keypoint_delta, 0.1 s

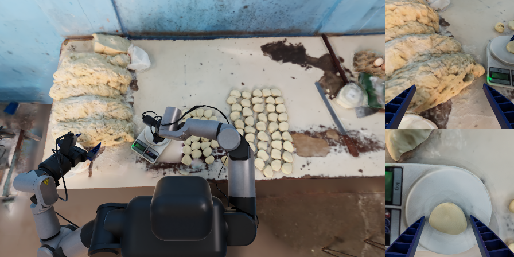R -155 1092 348, -29 94 17, 50 -1 87, 71. L -456 958 269, 30 60 74, 92 1 -39, 102. Camera 1144, 1 95 33, 100 -2 0

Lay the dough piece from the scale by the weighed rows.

R500500500503500505498500496
